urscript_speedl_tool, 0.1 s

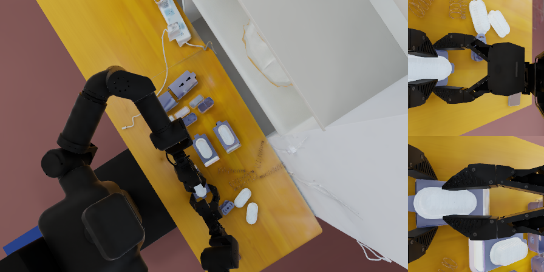R -3 1266 -194, -29 82 49, 86 0 50, 76. L -17 1220 -170, 33 76 -56, -86 0 -51, 37. Camera 1287, 1 100 4, 100 -1 0

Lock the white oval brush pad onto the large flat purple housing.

speedl(in_tool([0.000, 0.000, 0.000, 0.00, 0.00, 0.00]), a=5) # right
rq_move(173) # right
speedl(in_tool([-0.022, -0.002, -0.018, 0.00, 0.00, 0.00]), a=5) # left
rq_move(255) # left
